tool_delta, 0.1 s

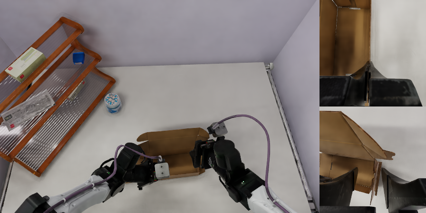R 150 822 250, -35 59 73, 94 22 27, 55. L 6 878 167, 82 57 8, 12 -5 -99, 2. Camera 918, 1 89 46, 100 -1 0

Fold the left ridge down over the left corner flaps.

R498488495510498503501 L501493499504500501498
